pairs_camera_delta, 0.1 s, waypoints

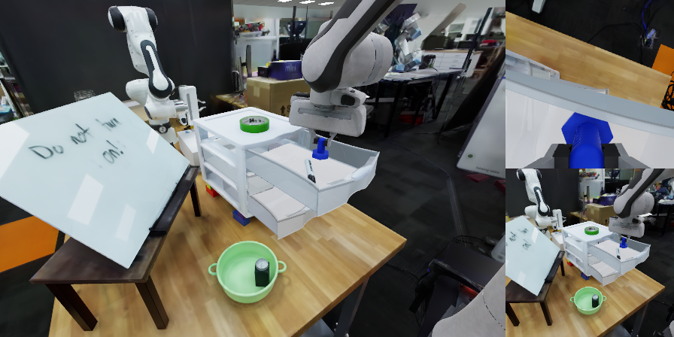R 197 -79 620, 3 87 50, 81 27 -53, 21. Camera 536, -3 -87 -50

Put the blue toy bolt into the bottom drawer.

position x=-5 y=-17 z=-16 rotation rx=+0.1 ry=+0.3 rz=+0.3 grip=-21
